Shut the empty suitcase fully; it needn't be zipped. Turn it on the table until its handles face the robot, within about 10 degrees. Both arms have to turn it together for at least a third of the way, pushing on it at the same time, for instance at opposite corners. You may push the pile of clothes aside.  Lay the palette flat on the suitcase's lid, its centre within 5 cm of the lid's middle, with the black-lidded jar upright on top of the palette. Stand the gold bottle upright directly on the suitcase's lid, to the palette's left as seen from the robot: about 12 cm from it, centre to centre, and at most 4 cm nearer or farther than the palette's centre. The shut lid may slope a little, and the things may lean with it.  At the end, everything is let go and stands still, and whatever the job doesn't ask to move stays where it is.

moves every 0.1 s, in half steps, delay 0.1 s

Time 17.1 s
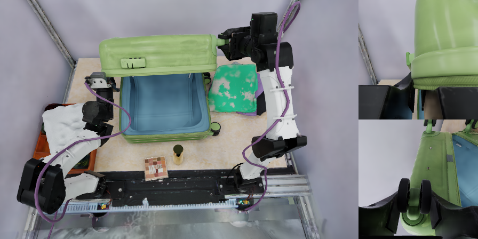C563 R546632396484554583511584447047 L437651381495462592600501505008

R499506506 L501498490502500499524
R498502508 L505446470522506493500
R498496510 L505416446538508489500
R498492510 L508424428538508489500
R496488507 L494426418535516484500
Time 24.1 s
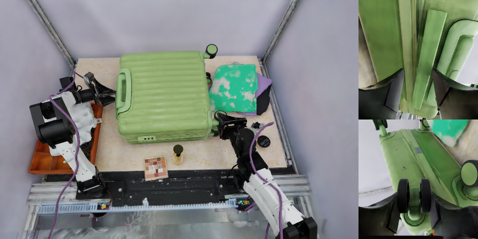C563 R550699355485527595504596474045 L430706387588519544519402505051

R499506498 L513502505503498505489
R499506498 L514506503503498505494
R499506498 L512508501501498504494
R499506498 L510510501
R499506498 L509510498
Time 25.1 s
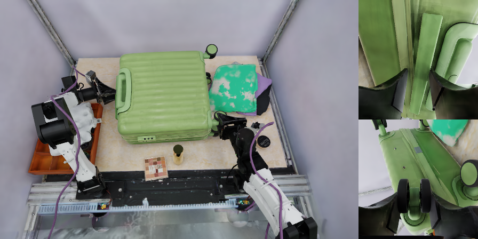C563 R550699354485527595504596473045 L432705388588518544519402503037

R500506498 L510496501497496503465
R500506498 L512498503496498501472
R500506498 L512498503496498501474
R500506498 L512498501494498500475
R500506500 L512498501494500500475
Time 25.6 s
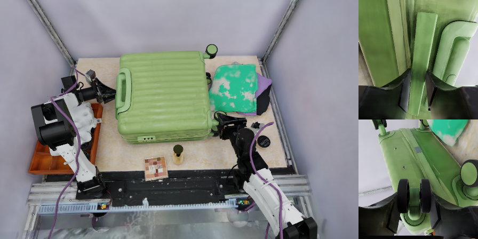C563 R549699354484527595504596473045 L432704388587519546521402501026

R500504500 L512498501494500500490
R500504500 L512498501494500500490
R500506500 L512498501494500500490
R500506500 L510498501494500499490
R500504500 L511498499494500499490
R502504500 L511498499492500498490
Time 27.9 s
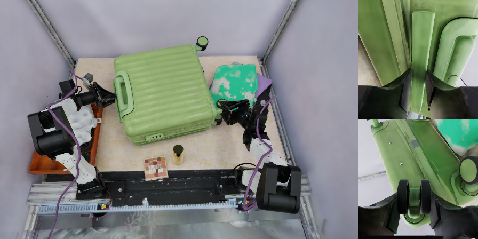C563 R553700371455531584510595470045 L432704381581527552530405501024

R528488592512484493490 L537490425492516482490
R528490594510486492490 L541490426492516482490
R526494593508488494490 L546490425493516480490
R523494597508488494490 L549490428492514482490
R521494598510490494490 L553490429492512482490
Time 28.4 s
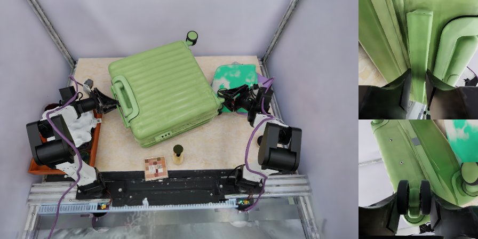C563 R554700386437529572515596475045 L435704373580528553531405502024

R518494599510490494490 L554490431492504483490
R514494600510492494490 L555490436492498483490
R510494601509494496490 L557488438493492486490
R505494604509498496490 L555488444495490486490
R498494605507508498490 L556488448495488488490
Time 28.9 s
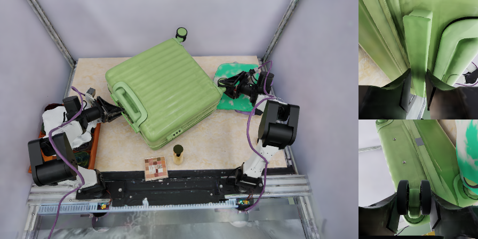C563 R555699400423524560516597482045 L441704363574529560531405507024

R494494608505516497490 L555488452497486489490
R489494611505522497490 L554488456496486491490
R483494617502526499490 L553488460496484491490
R478494620502528499490 L554488464498484491490
R474494619500530500490 L552488466498482491490
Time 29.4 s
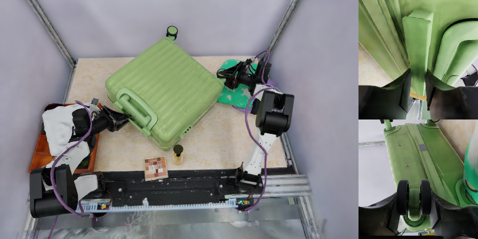C563 R554699413419519555515598489045 L450704355563532571531406515023

R470494618500530502490 L553488470500480492490
R468494618499532504490 L552488472502480492490
R464494617497532505490 L551486476504478493490
R461494614497532505490 L548488481506476493490
R460494612494534507490 L545488486507474496490
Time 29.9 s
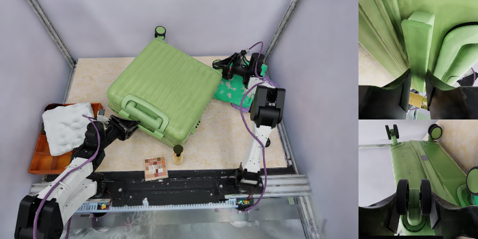C563 R549698427418515555514599494045 L460704347552533579527406521023

R458494609494534509490 L543486492509470496490
R459494607494534509490 L540486496511468499490
R457494607493534511490 L539486500513466499490
R453494604493536511490 L538482505515464500490
R455494604493538511490 L539478510515462500490
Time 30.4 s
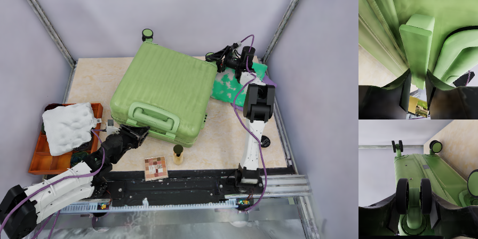C563 R540698438416511553512599498045 L471704340541532586522406525023

R457494605493540511490 L542478513514462501490
R455494604493540513490 L544478513512462503490
R456496600491540512490 L541480517512464503490
R459496597491542512490 L537480516512464503490
R463498590489542510490 L531482516509468504490
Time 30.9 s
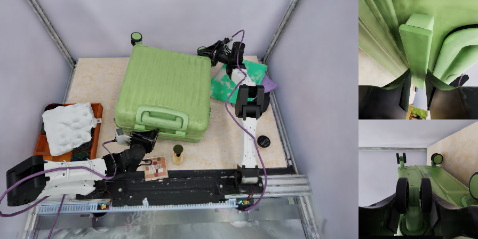C563 R530698448415507553509600501045 L481704338524529593517405525023

R466500584489540510490 L527490515507474506490
R474502580488542507490 L520492517505482505490
R480502578488542507490 L516492518504486507490
R488502571488542507490 L514492518504492507490
R494502566488542507490 L513492516504494507490
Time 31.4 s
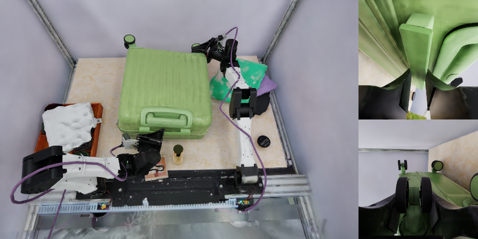C563 R523698452415506552508600502045 L486704337513527595514404526023

R500502564488544507490 L511492515504496507490
R503502563488544507490 L511492515504496507490
R505502563488544507490 L509492515504498507490
R505502563488544507490 L509492515504498507490
R505502561488544507490 L509492515504498507490
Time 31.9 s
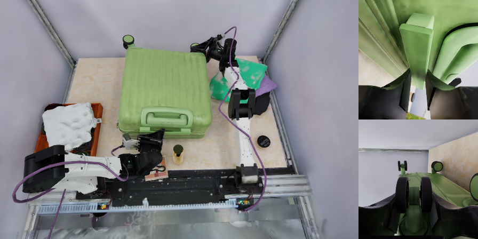C563 R522698453415506552508600502045 L486704337512527596513404525024

R505502561488542507490 L509492515502498507490
R508502558488542507490 L507492512502498507490
R511502556488540507490 L507492512502500507490
R511502554488540507490 L505494512502500507490
R513504555488538505490 L505492512
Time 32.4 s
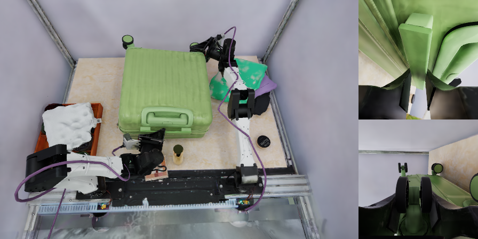C563 R521698454416505554507600502045 L487704338511526596514404525024

R513504553488538505490 L506494510
R513502553488538505490 L506494508
R514502551488538505490 L507494506
R514502551488536505490 L507494506
R514502551488536505490 L507494506
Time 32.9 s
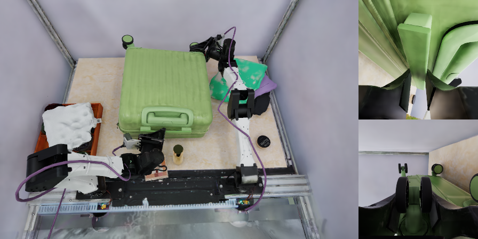C563 R521698454416505554507600502045 L487704338511526596515404524024

R514502551488536505490 L507494506
R514502551488536505490 L507494506
R514502551488536505490 L505494505
R514502551488536505490 L505494505
R514502549488536505490 L505494505
R514502549488536505490 L505494505
R514502549488536505490 L505496505
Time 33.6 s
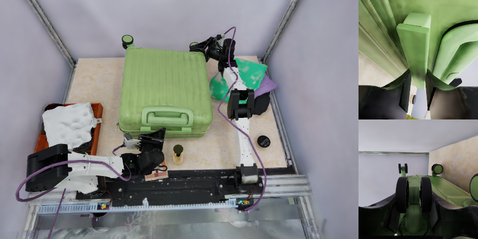C563 R521698454416505554507600502045 L487704338510526596516404524024

R500500500500500500490 L500500500
hold
hold
R501500504
R501498504500502500540 L500500500500500500515
R501496504500502500540 L500500498500500500515
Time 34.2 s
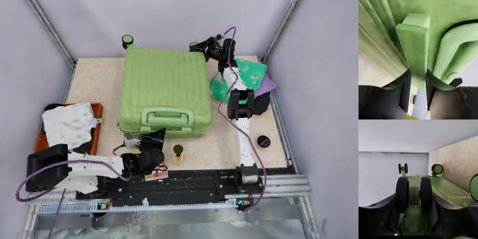C563 R521698454416505554507600502046 L487704338510526596516404524024

R501496504500502500540 L500498494500502500514
R501502502498502500507 L494502490499504496500
R503502503 L489502477499512496500
R504496501 L487498462498520493500
R504492501 L482498450504530501500
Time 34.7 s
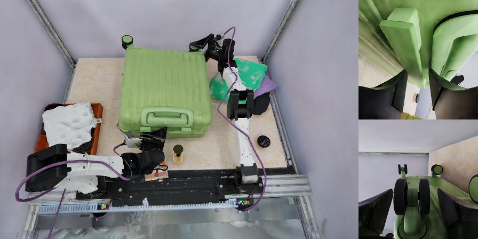C563 R521698454416505554507600501085 L488703337513526596521405523038

R504490501 L481498446510538511500
R511490505 L479506451520542528500
R517490506502504500500 L478524455524546543500
R535490509502508500500 L480534456530550555500
R552490513502510500500 L483534454531552557500
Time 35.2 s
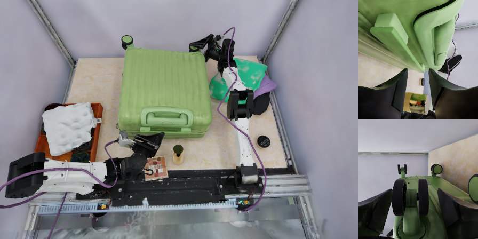C563 R520699454416506554507600500085 L485699330532518593535407506038

R578490520502514500500 L483534454533554558505
R601480525506518500500 L484538457532554560505
R622474531508522500500 L488548458532554562507
R637472537508528500500 L492560459530554567500
R641434523512542493500 L499576454528556571506
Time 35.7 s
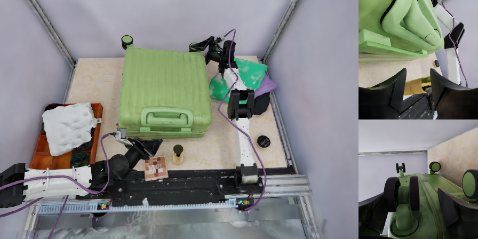C563 R523702453415508553506600496086 L483695324554509584556422471044

R638396508516554485500 L503584453525558572500
R635362489520564476500 L512590453523558572508
R635332487533568469500 L516584452522560569505
R628332476544562455493 L524570453521560563509
R622348467549558444493 L530558454522562559506
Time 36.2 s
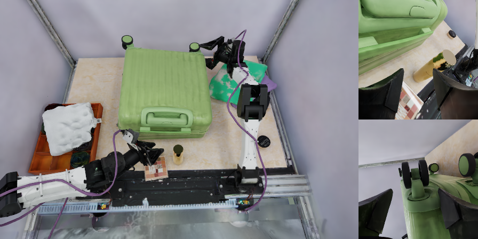C563 R533693446426517565513599489086 L484701319572518567567457439054

R623394455551548428484 L534548457520558552509
R623436446550542416488 L531544460517554548505
R623462438551536405482 L526538463514548541507
R622472432552532400489 L520534468512542536500
R616470424554526398485 L513530472507534529505
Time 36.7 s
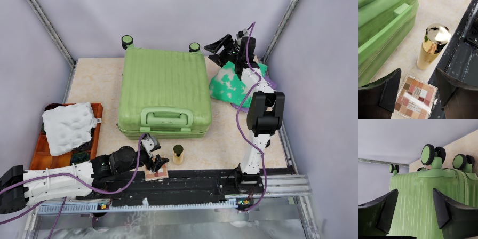C563 R540680430440525576547588508064 L490708315582535546552490415065

R611464421557520397491 L509528473502526523500
R604466413559514397490 L506522477498518516500
R593470408557508397495 L503520480495514511500
R577476398554502398495 L498520483492508506500
R568478393552496400500 L496516483491504502500
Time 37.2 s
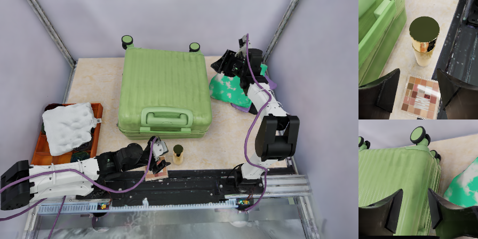C563 R547679408451533581582549529048 L492710313582544537539504408068

R563482388552492400500 L496514484489502501500
R561486388550490401500 L495514486488500499500
R558492393547492405500 L498514485488500499500
R556496399544492408500 L497512487488498499500
R557500413540496415500 L497512489490498499500
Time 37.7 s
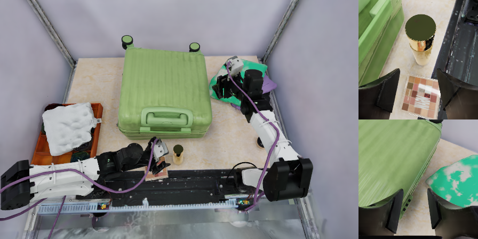C563 R545679381451536579584496554047 L493710312582544535537504407068

R560502426536500422500 L496512491492498500500
R561502447531506436500 L496510493
R561504462524510444500 L497508495
R561502480521516456500 L497508497
R559500494517518465500 L497510497
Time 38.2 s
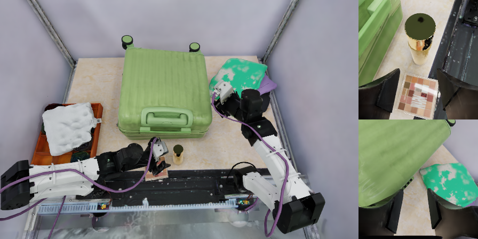C563 R544680363451540578567460562047 L493711312582545535539500408068

R558496508515522475500 L496510499
R558492517515524483500 L496508499
R555490520514524487500
R552488521515524491500
R550484521515524491500
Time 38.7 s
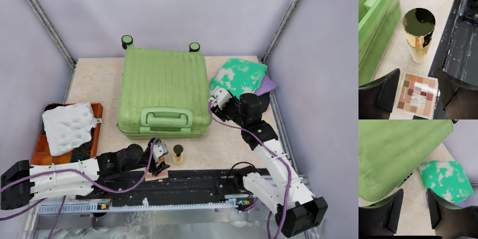C563 R546682361454543578562453563047 L492712311582546534538500408068

R550484523515524491500
R544480521514520493500
R536480521514516495500
R525484517509512498500
R510490509506506500500
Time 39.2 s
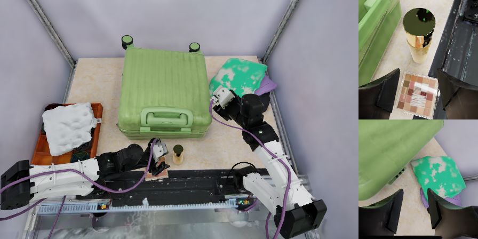C563 R551681362462541583565448556047 L492712311582546534538500408068

R501494504
hold
hold
R497502497
R497504497
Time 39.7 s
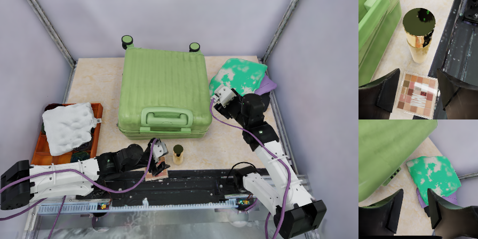C563 R552680364464539585566446553047 L492712311582546534538500408068

R497504497
R499504498
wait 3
L505502503
L509504504
L523510508
L536516513
L551518519
L563512522
L570498526502500490500
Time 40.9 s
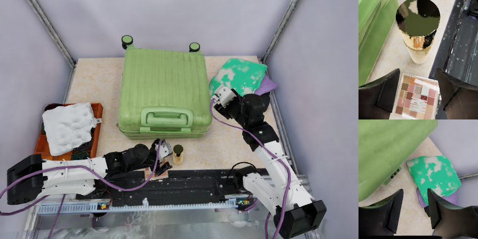C563 R552680363464539585566446553047 L495719312580551533538500408068

L576484527506500485500
L576468527507500481500
L570464526507500481500
L559462521506500483500
L549464517506500485500
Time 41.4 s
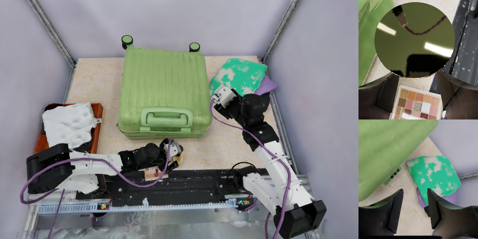C563 R552680363464539585566446553047 L502724315579551533538500408068

L538466514505500487500
L531468510503500488500
L529470509502500490493
L529472509502500490493
L529472509502500492486
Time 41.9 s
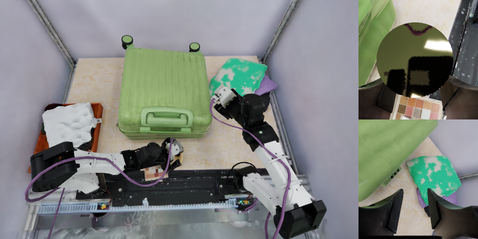C563 R552680363464539585566446553047 L505723316581549533538500408065

L523476508502500492486
L516484504501500494486
L514488503501500496486
L511480505501498496486
L510472502501498496486
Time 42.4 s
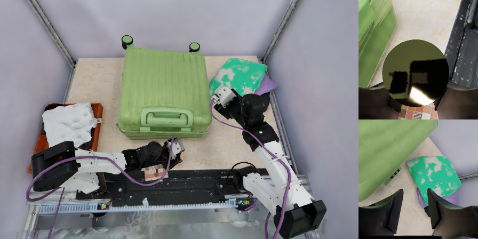C563 R552680363464539585566447553047 L507721317581547534538500408044

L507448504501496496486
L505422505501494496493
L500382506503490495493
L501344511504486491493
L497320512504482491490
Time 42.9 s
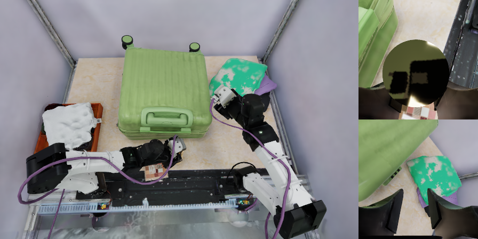C563 R552680363464539584566447553047 L507714316580550534539501408043

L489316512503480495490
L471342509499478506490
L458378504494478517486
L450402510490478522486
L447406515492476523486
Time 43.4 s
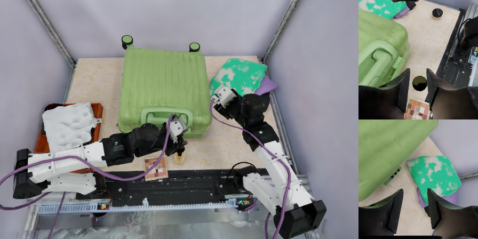C563 R552680363464539584566447553047 L510673319582538543546500411026

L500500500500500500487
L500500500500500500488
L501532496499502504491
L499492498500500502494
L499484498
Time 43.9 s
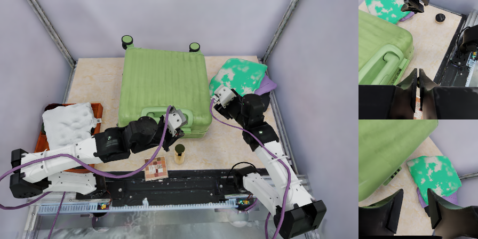C563 R552680363464539584566447553047 L509665320580538546549501413002

L497494497
L497500497
L497500497
L491508494500502502540
L488518491498504501540
L477544484497506503540
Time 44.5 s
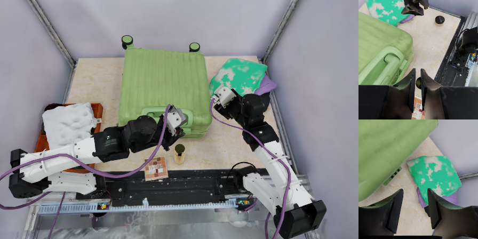C563 R552680363464539584566447553047 L509664320581537546549500413023

L464570479497508505533
L450604471496512509528
L446618468496514509515
L448620470497514505500
L453618472497514503500
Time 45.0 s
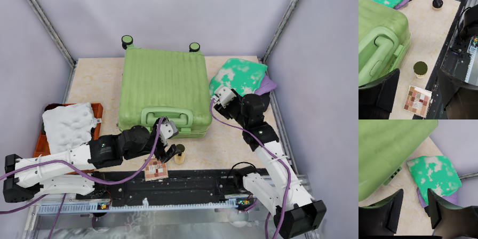C563 R552680363464539584566447553047 L500678314581543540544500410069

L466612481500512502500
L476608490500508500500
L490598498
L497590503
L502568507501500494500
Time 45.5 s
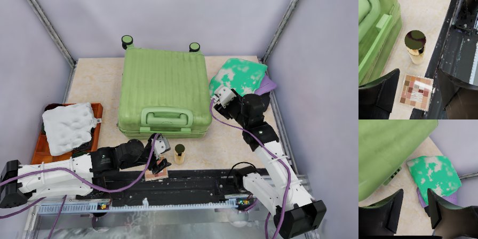C563 R552680363464539584566447553047 L494700310581548533538500407069

L504556509502500492500
L504542509501500494500
L500532508
L498522508
L497520505
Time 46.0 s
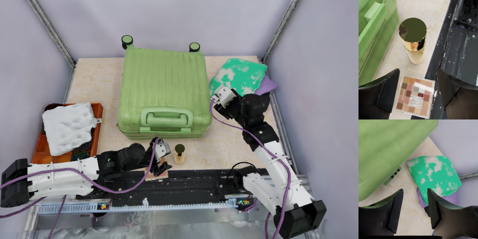C563 R552680363464539584566447553047 L495707310583546533537500407069

L492522506
L490524506
L489526503
L489528503
L491524504
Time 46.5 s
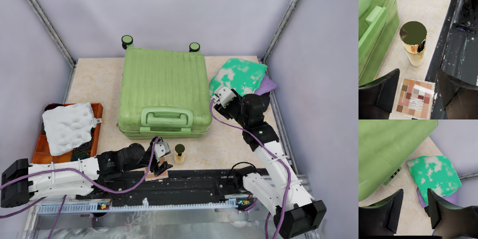C563 R552680363464539584566447553047 L495708310583544533537499407069

L495512503
hold
hold
hold
hold
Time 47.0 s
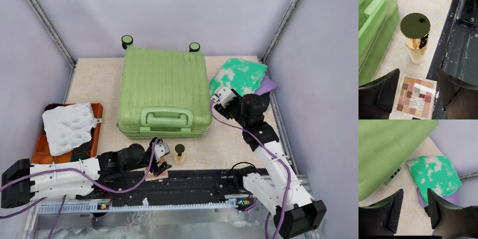C563 R552680363464539584566447553047 L494710311583545533537500407069

hold
L502504500
L506504501
L515510506
L524516510
L535520517
L544520521
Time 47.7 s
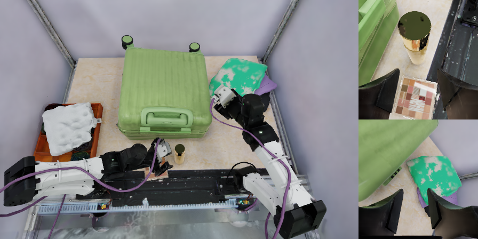C563 R552680363464539584566447553047 L496713311582547533537500407069

L552514523
L558506525504498493500
L560494525505498489500
L561482528505498487500
L561468528506498485500
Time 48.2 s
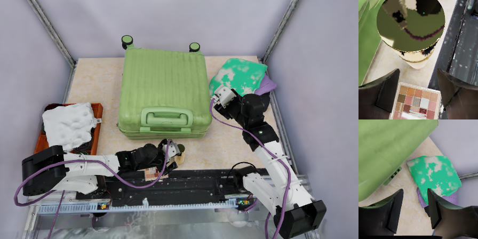C563 R552680363464539584566447553047 L501723314579552532537500407069

L557464527508498485500
L546466524505498487500
L536470519505498489500
L529470516504498491500
L526468513504498491500
